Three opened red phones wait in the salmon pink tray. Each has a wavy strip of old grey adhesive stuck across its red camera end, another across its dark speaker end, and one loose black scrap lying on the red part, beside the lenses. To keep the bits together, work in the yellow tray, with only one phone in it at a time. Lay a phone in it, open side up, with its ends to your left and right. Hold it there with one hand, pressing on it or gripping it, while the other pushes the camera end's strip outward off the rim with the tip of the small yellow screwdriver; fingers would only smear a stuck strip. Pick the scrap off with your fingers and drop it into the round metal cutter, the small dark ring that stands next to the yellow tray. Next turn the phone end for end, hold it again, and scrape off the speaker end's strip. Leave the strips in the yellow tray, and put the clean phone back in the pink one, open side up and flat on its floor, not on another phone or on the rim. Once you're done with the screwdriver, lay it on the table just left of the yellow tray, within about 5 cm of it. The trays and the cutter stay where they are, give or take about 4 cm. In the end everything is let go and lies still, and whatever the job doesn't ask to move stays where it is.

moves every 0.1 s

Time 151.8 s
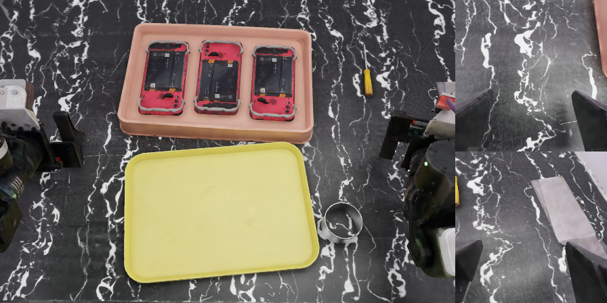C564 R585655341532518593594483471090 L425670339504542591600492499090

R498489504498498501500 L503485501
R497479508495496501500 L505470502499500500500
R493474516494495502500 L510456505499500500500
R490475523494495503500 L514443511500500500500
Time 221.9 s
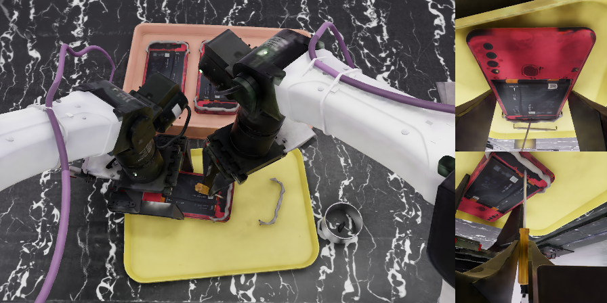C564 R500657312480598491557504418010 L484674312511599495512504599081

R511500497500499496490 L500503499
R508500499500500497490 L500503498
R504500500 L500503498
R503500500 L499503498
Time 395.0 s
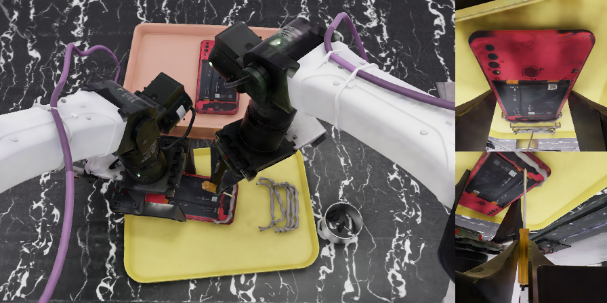C564 R502653312480597490556503417010 L485674311510599494513505599081

R489511500
R496512502
R499511503
R502510501
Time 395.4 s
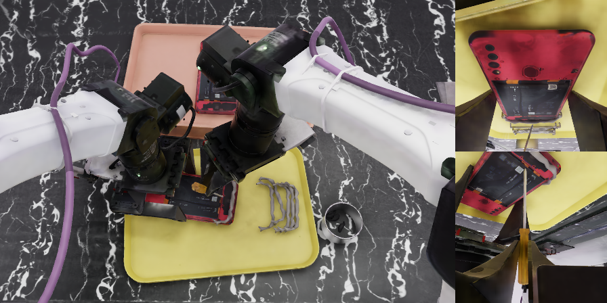C564 R498654312479597491556504417010 L485674311510599494513505599081

R504510499
R508509498
R511509497498501498490
R513508497498501498490
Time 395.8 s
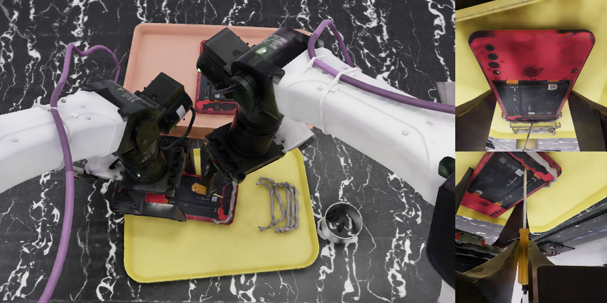C564 R499656312480597490556503417010 L485674311510599494513505599081

R515506497
R512503498
R513500498
R515500498
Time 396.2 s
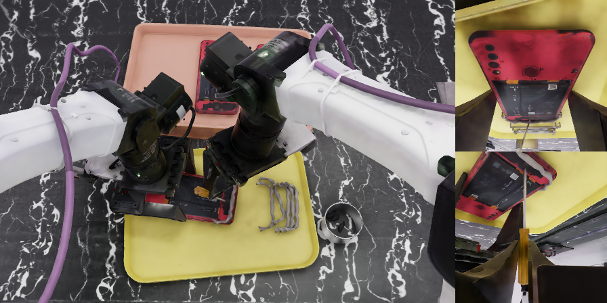C564 R500657311479597489556502417010 L485674311510599494513505599081

R517501497
R518501497
R516500498
R514500498
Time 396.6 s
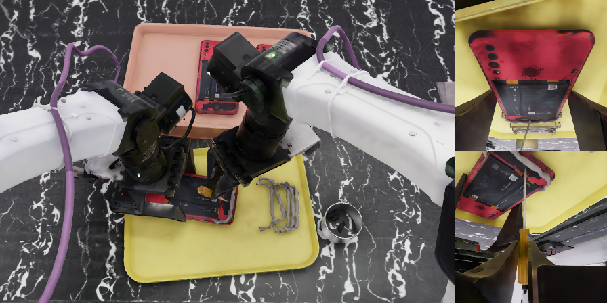C564 R501657311478597489555503416010 L485674311510599494513505599081

R513500497
R513500497
R513501497
R511500498
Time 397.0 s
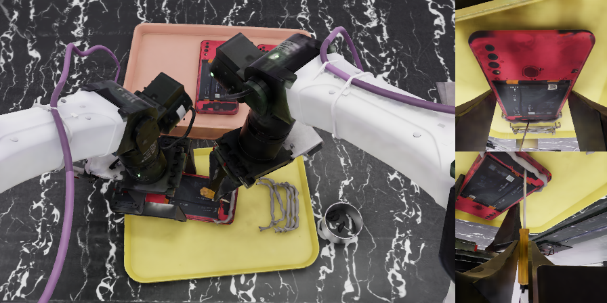C564 R502657311478597489555503417010 L485674311510599494513505599081

R509500499
R506500500
R504500499 L498501499
R503500499 L498501499
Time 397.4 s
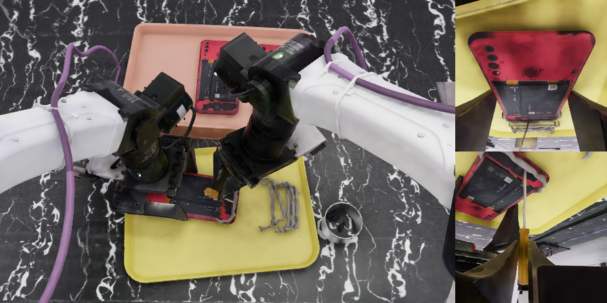C564 R503657311478597489556503417010 L486674311511599494513504599081

R503500499 L497501499
R502500499 L497501499
L497501499
L498501499
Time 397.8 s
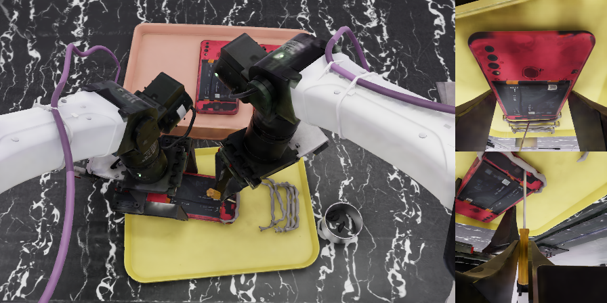C564 R504657310480597489556502417010 L486674311511599494513504599081

L498501498
L498501498
L498501498
R501499502 L499501500500499500490
R503499504 L501501501
R503499504
R503500503
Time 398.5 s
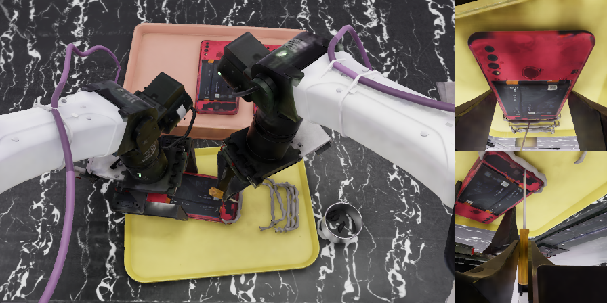C564 R505657311480597489555501417010 L486674311511599494512504599081

R501500502
hold
R499500502
hold
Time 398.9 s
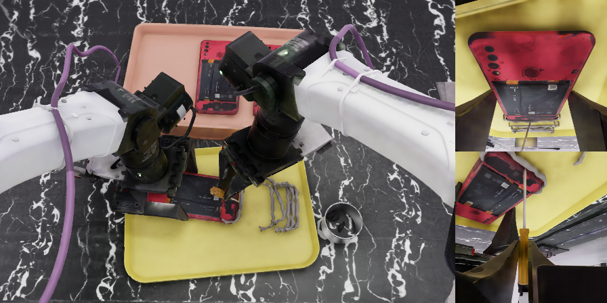C564 R505657311480597489555501417010 L486674311511599494512504599081

hold
R499500502
R499500502
R498500502
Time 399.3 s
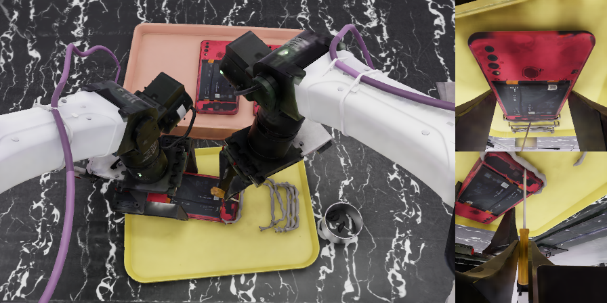C564 R505657311480597489556502417010 L486674311511599494512504599081

R498500501
R498500501
R498500501
hold
R499501502
R500502502
R501503502
R501504502
R501505501
R501507501
R502507501
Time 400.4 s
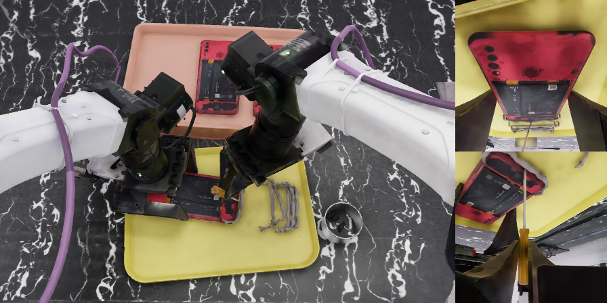C564 R505657311479597489556502417010 L486674311511599494512504599081

R503506500
R506505499
R509505499
R514506498 L500500501
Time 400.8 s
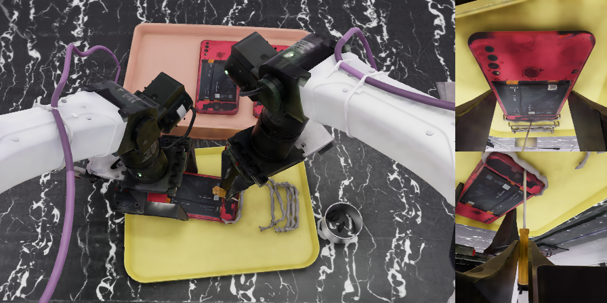C564 R506658311477597489556504417010 L486674311511599494512504599081

R519506498 L500499501
R522506498
R523505498500500497490
R518501497 L501496499501505501490
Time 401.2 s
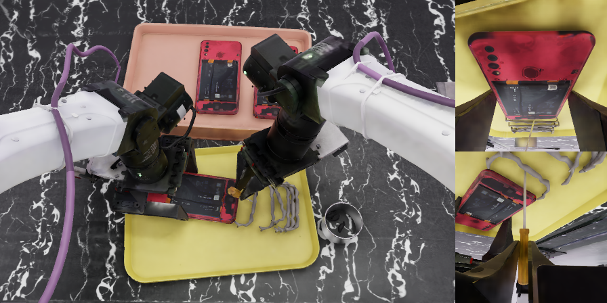C564 R512659312479597489554503416010 L486674311511599494512504599081

R516500495 L501494497501510502490
R511500496 L502495494502517502490
R507500496 L503495492502523502490
R505488497 L503496489501527501490
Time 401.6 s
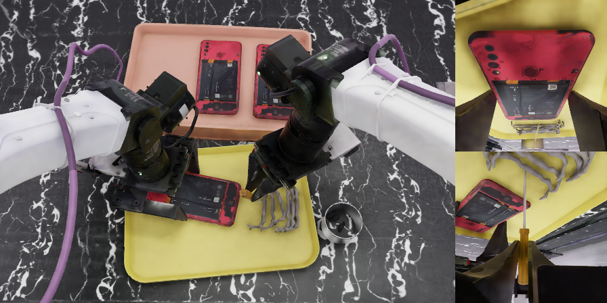C564 R516659311479597490555503416010 L486674311510599495521503598081

R506476498 L504497487500530501490
R519472503 L503498487500525500490
R529472510501499499490 L502499487499521501490
R537477511 L501501488499516501490
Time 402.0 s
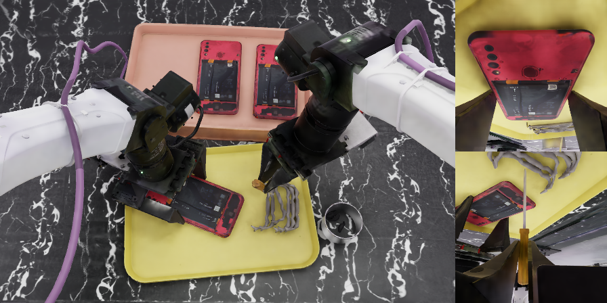C564 R522653313479597491554503416010 L486674309509599494538502592081

R541484511500497498490 L500501491499512501490
R541487510500496498490 L499501492499509501490
R541487511500495499490 L499501492499507501490
R531489508501495499490 L499501493499507501490
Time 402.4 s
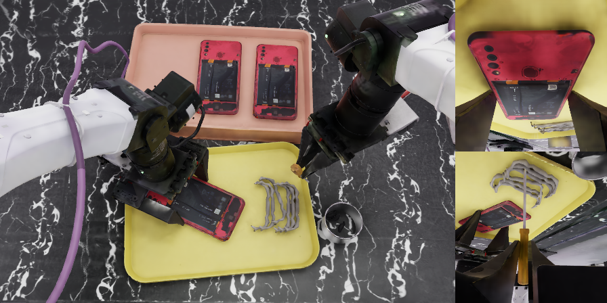C564 R535650318481598491552502415010 L487674309510599494542502591081

R531488509501495499490 L499501493499506502514
R533489510501495499490 L499501493499506502510
R538488512501496499490 L499501493499506502509
R532491511500497499490 L498501493499506502500
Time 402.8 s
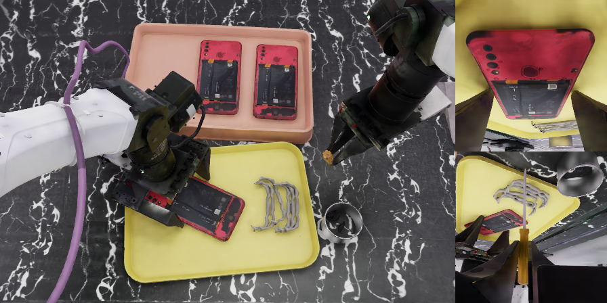C564 R544648321481598493553504415010 L487674308510599493542502591089

R533493510499496498490 L498496494500505502500
R533495510499495498490 L498492494500505502500
R537495512498495498490 L497488494500505502500
R531498510498497499490 L497488494500505502500
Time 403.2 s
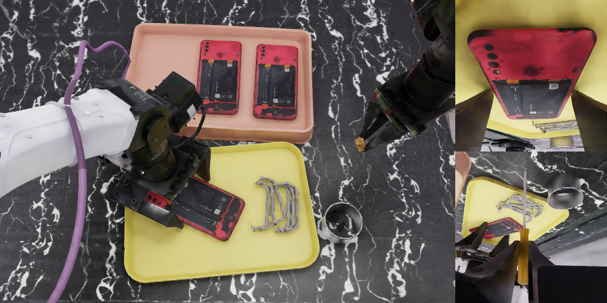C564 R557645326483598495553505415010 L487674308510599493543502590089

R533498510497496498490 L498484495500505503500
R532498510497496499490 L498480495501505504500
R533497512498496499490 L498477497502504504500
R531499511498496499490 L500477500503504503500
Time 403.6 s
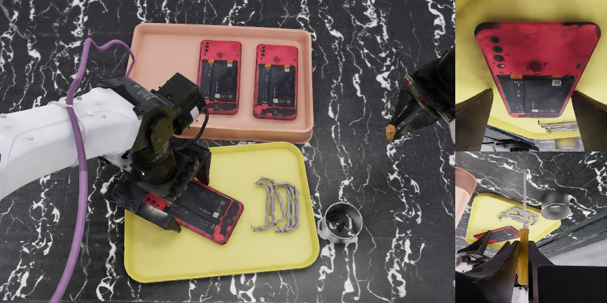C564 R568643330484599496553505416010 L486673306506599491544506589089

R527499507497496499490 L501477502506503506500
R521499506497496499490 L502477503508503508500
R516500505497496499490 L502478503510502510500
R513501504497497500490 L501479505510501509500
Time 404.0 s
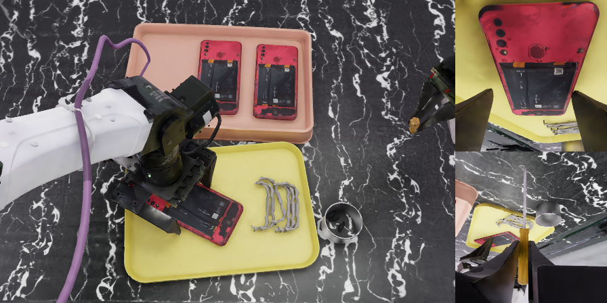C564 R575642333485599496555505416010 L487671304498600494547507588089

R508502502497497500490 L499481507508500507500
R505502502497498500490 L500480509510499510500
R501503501497498500490 L501479509513499514500
R499502501497499500490 L502478507515500519500
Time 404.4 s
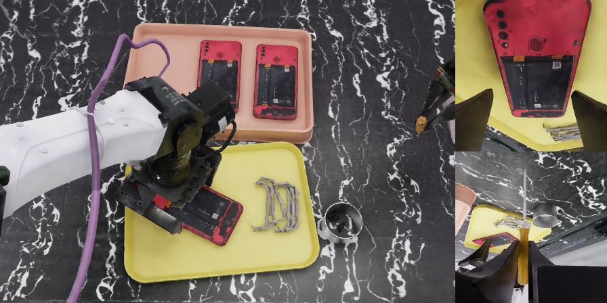C564 R577642333485599496555505417010 L488670304487599500547506588089

R499503502497499500490 L501477506517500521500
R499503502 L497477507516499521500
R499503502 L494478508516498521500
R500502500 L492479508512498515500
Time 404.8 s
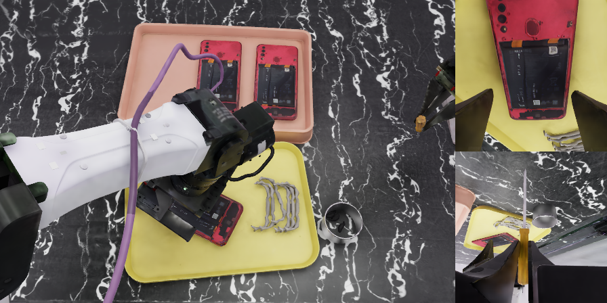C564 R577643333485599493555503417010 L490669304469594511547506588089

L491481508509498510500
L491481508507499505500
L494481508506499502500
L497482508506500501500
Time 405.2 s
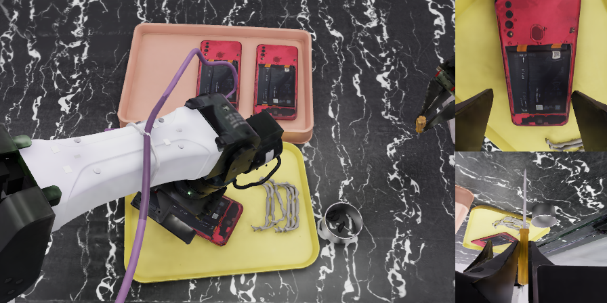C564 R577643333485599493556502417010 L488669303463592513546506588089

L498483508505500500500
L499484507505500499500
L500486505504500499500
L500489503503500498500
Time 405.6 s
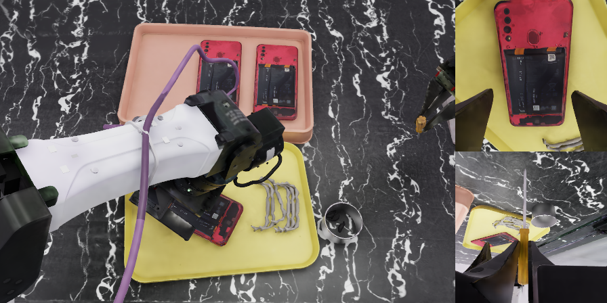C564 R577643333485599493556502417010 L488666305461591516546504589089

L501490502
L502494501
L501498500
hold
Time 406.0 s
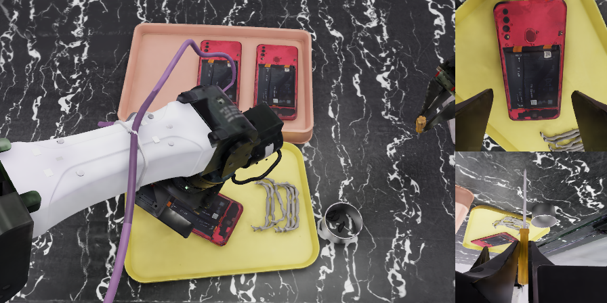C564 R577643333485599493556502417010 L488664305463591518546501589089

L501503500
L501503500
L501503500
L501503500
L501503500
L501502500
L501502500
L501502500
L497510503499498500500
L494515505499497500500
L493518505499496500500
L492522503498497501500
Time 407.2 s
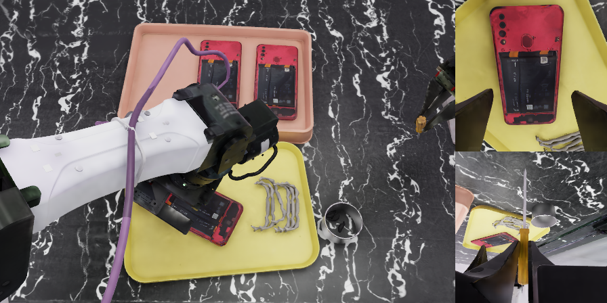C564 R577643333485599493556502417010 L487665307464591518544500590089

L494522501498498501500
L496522500
L496521499
L496520499498499502500
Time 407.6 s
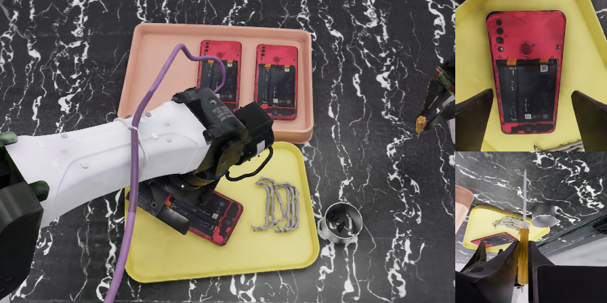C564 R577643333485599493556502417010 L486669308464592517543500590089

L496517498
L496518498
L495518497
L495516497
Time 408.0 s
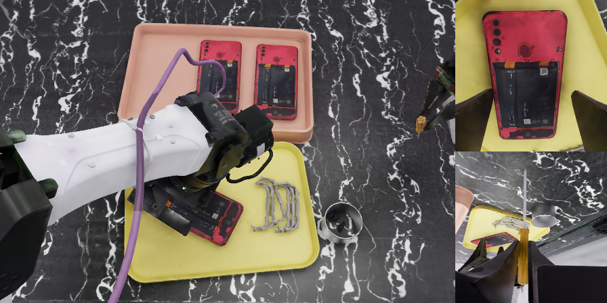C564 R577643333485599493556502417010 L486671308464592517543500590089

L495514497
L496512498
L496511497
L495511497
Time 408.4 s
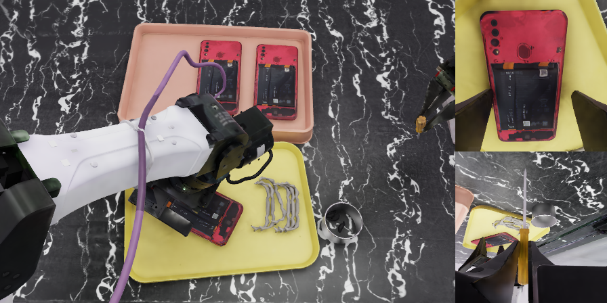C564 R577643333485599493556502417010 L487672308464592517543500590089

L495510497498499502500
L495509497
L496507498
L498504499
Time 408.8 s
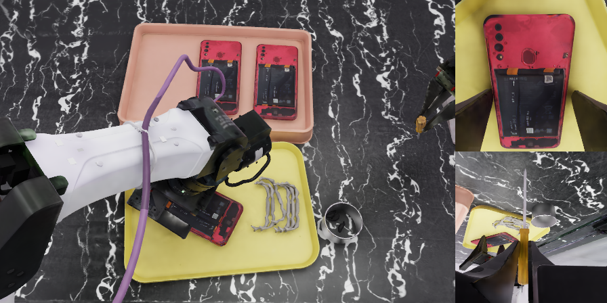C564 R577643333485599493556502417010 L486674308462591516542502591090

L500502500
L500502499
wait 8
L500501501500500500500
L501500502501499499500
L501500502501499499473
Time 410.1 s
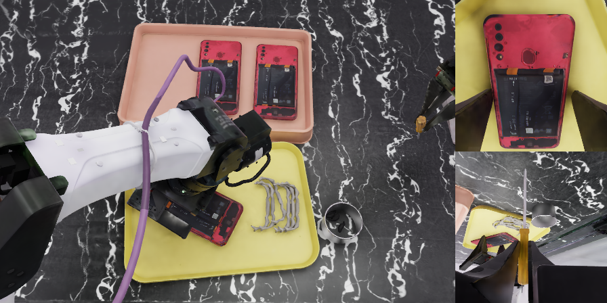C564 R577643333485599493556502417010 L486674308462591516542501591090

L501500502501499499473
L500500501501500500479
L500500501501500500482
L500500501501500500482
L500499501501500500482
L499485501
L499471502500500500490
L499452503
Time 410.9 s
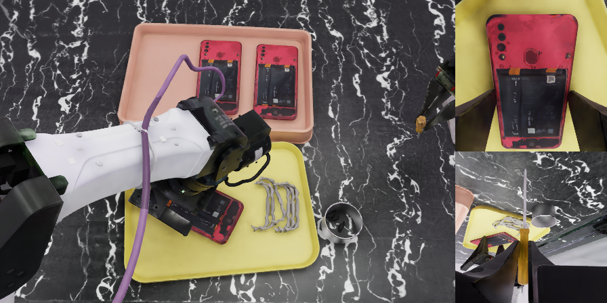C564 R577643333485599493556502417010 L485674308462591516542501591081

L499433504500500500490
L498425514500507499490
L493426521499514500490
L486443529499522501490
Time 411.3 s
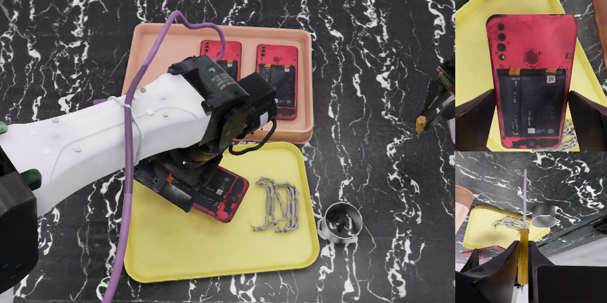C564 R577643333485599493556502417010 L487661313464592517542500591081

L482457535499528502490
L483470539500533502490
L487475545502536501490
L494476552505537499490
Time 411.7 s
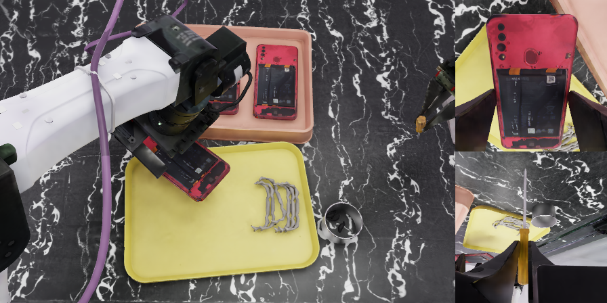C564 R577643333485599493556502417010 L479656324467593519563507577081

L497477556506538499490
L499479557506538499490
L500479557506538499490
L501478557506538497490
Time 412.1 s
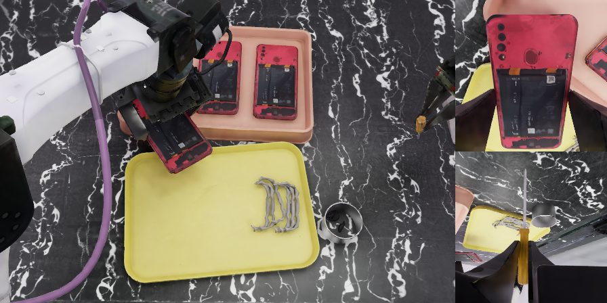C564 R577643333485599493556502417010 L475657338473593526582508556081

L503476556506538497490
L504477557507538496490
L504477557507538496490
L507477544507530496490
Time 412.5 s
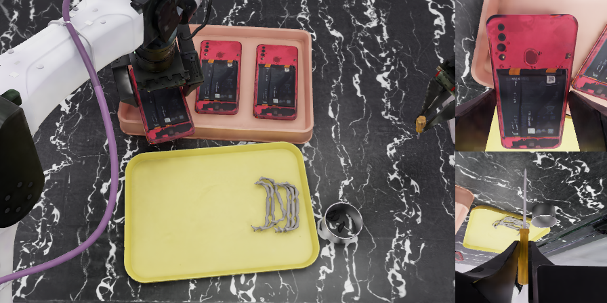C564 R577643333485599493556502417010 L471659352483594531595507530081

L507479541507526496490
L508481536508522496490
L509481536508520495490
L507481535509517495490
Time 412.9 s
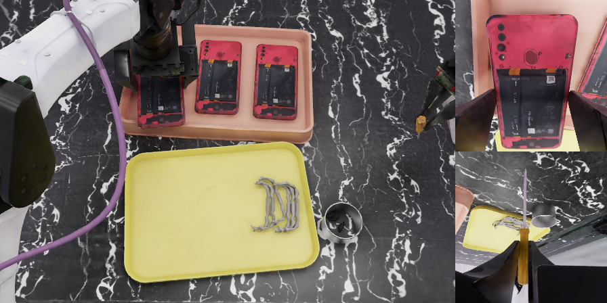C564 R577643333485599493556502417010 L470662359490595531599506514081

L507477528509512495490
L509474526510510496490
L510473524510509496490
L511473525510509495490
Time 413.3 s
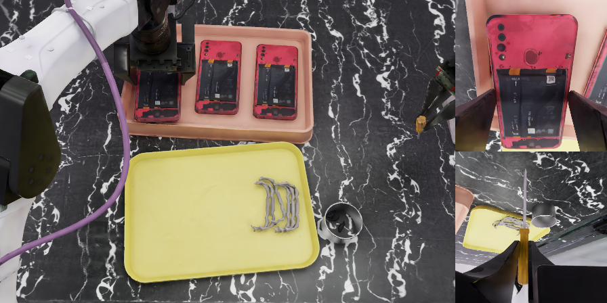C564 R577643333485599493556502417010 L469664363492595531600506508081

L509476524509508495490
L507476523509507496490
L507475524510507496490
L508474524510507496490
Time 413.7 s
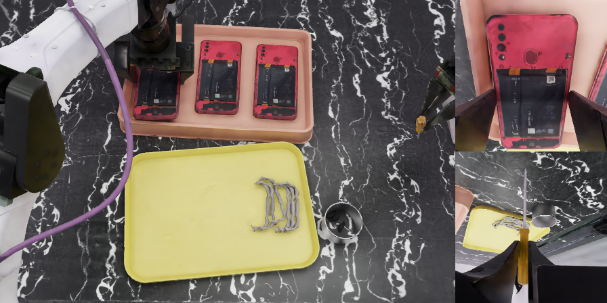C564 R577643333485599493556502417010 L468666365493595531600506505081

L510472522510506495490
L510470520510506495490
L510469517510505496490
L510468516510504496490
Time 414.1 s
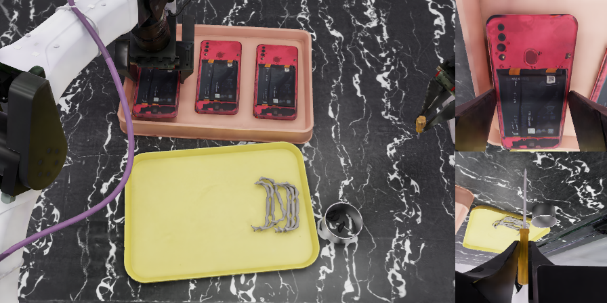C564 R577643333485599493556502417010 L468667366494595531600505503081

L510469516510504496490
L510468516510504496490
L509471515510504496490
L507477510508503497490
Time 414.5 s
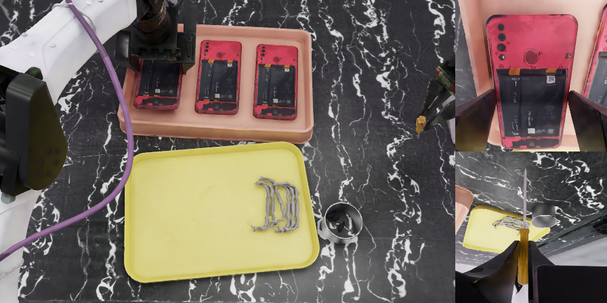C564 R577643333485599493556502417010 L470664369497593536600503501081

L505483505505502498490
L503485502503501498490
L502486501503500498490
L501487501
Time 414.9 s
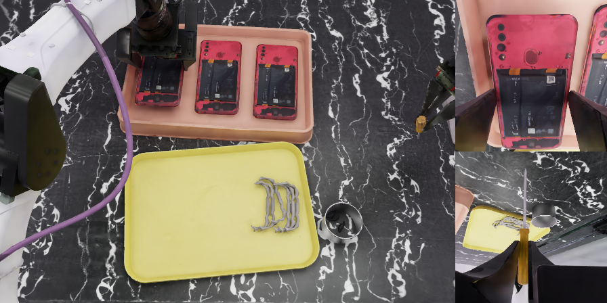C564 R577643333485599493556502417010 L470663370498593537600502500081

L501489500
L501496500
L500504499
L499509498
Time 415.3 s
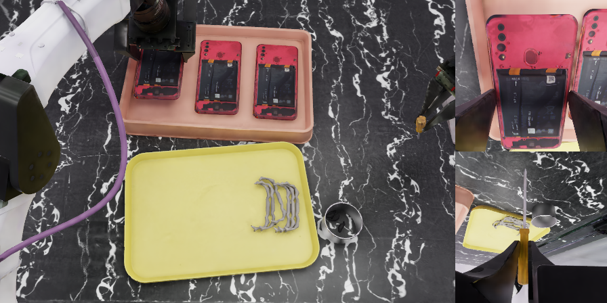C564 R577643333485599493556502417010 L471658371500591541600501500081

L499510498
L499509498
L499509498
L499509498
L499508498
L500507499
L500506499
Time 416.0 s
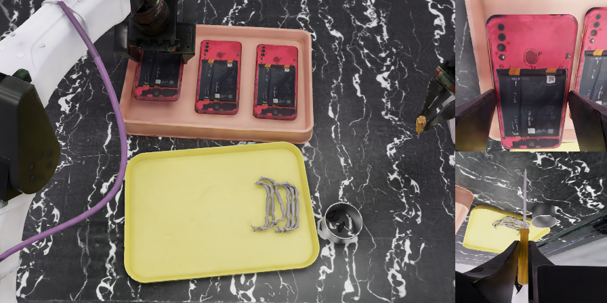C564 R577643333485599493556502417010 L470658370499592540600501500081

L500506499
L500505500
L499516500
L499525501
L499533501
L500532502
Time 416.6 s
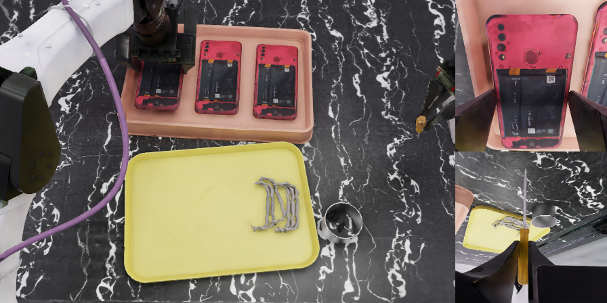C564 R577643333485599493556502417010 L470665369498593538600502499081

R487501498502496497490 L502523505
R474503495504491494490 L502516506
R460504492507486492490 L502508506
R453503491509485491490 L502505504
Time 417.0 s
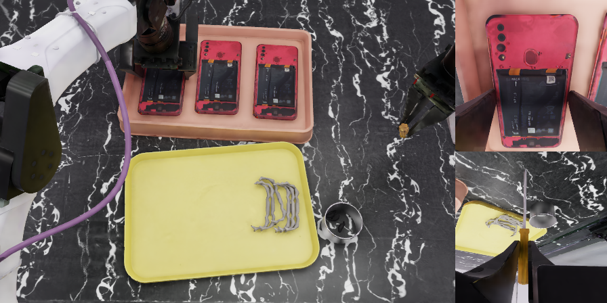C564 R568644331490599494565502424010 L470670370499592539600501499081

R461502495510488491490 L501504502
R465504497510490490490 L500503501
R465506498511490490490 L500504500
R467507498510491491490 L500503500
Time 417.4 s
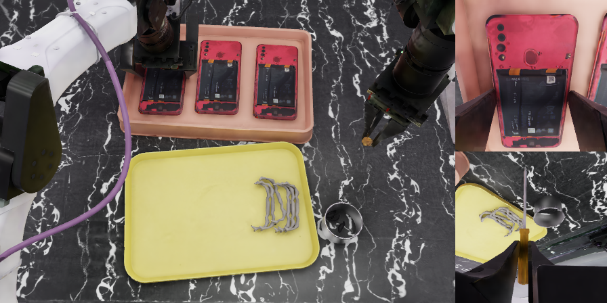C564 R555644328498600501577502436010 L470670371499592540600501500081

R464506497511490491490 L500503500499500501514
R463505498512490492490 L500503500499500501510
R466505499512491492490 L500503500499500501509
R463505498513491493490 L499494500
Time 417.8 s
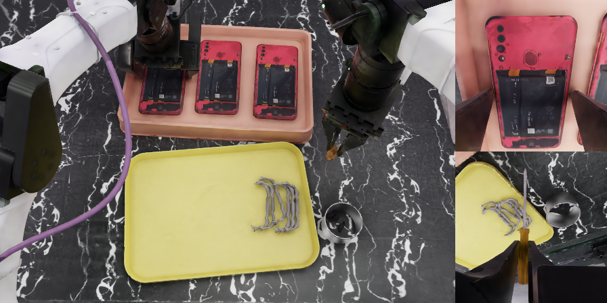C564 R541644326504599510586502449010 L471670371499592540600501500089

R463505499514490493490 L499484499
R466504499513491493490 L498479498
R463504499514490494490 L496468495
R462504499515490494490 L494461494
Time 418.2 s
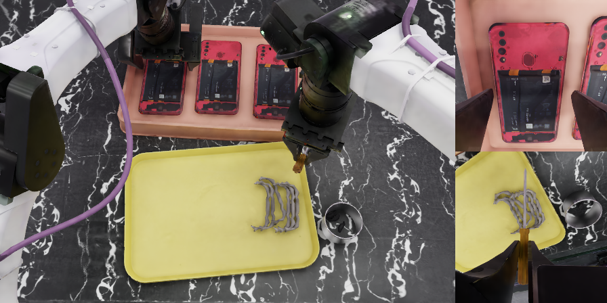C564 R528645323507597521592502462010 L471665373500591541600500500089

R465505501514491495490 L493461492
R463506500515491495490 L479467488497499501500
R462508501515491495490 L464477483496498502500
R463510502514491495490 L455483479495498502500
